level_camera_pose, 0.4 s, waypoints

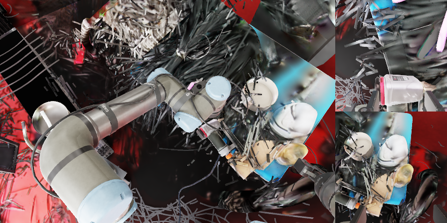R 417 778 81, 24 87 42, 86 1 -52, 87. L 160 1073 328, 2 100 3, 82 -3 58, 62. Camera 1697, 0 95 31, 100 0 0
R604694270524587542586501448087 L540768332502600503582497558062

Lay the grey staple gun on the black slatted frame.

L557778309500600499583500556062
